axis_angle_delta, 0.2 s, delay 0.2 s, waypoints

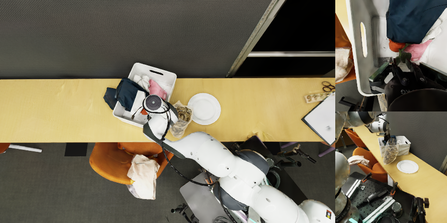R 801 217 125, 25 -3 -97, 64 -74 19, 40. Camera 455 310 1182, 26 -15 -95, -51 -86 -1

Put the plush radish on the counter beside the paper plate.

position: 2.2 -0.2 -4.3; rotation: 0.06 -0.99 0.11 1.3
